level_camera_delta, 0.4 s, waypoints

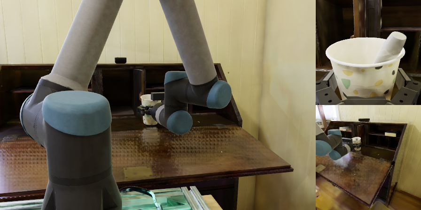R -26 199 1042, -34 1 94, 94 1 34, 78. Camera 280, 0 18 98, 100 0 0

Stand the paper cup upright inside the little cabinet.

R500496500500500500499
